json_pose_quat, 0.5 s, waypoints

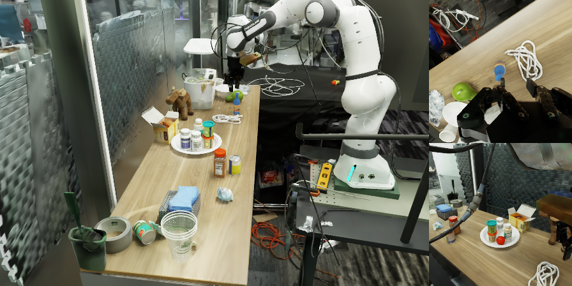R 563 -347 146, 1 -3 -100, 38 92 -2, 43. Camera 201 1320 769, 23 -85 -48, -96 -27 0
{"arm": {"position": [0.563, -0.347, 0.146], "rotation": [0.006, 0.194, 0.981, -0.013], "gripper": 0.043}}

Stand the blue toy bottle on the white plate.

{"arm": {"position": [0.557, -0.380, 0.134], "rotation": [0.001, 0.187, 0.982, 0.002]}}
